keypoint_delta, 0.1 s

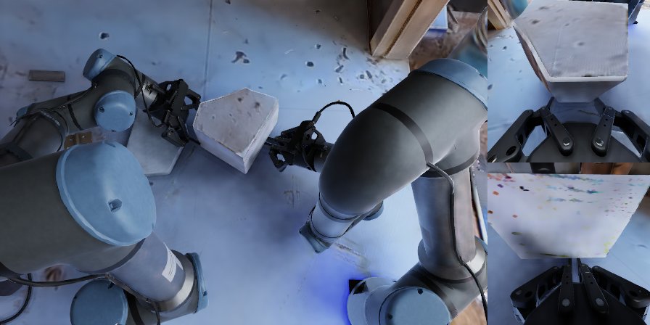R 54 945 338, -71 57 42, 51 0 86, 12. L -119 922 368, 65 74 -19, -25 -2 -97, 83. Camera 973, -1 96 29, 100 1 0

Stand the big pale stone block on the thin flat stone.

R495497501497497498501496505 L497498499503500510498500492
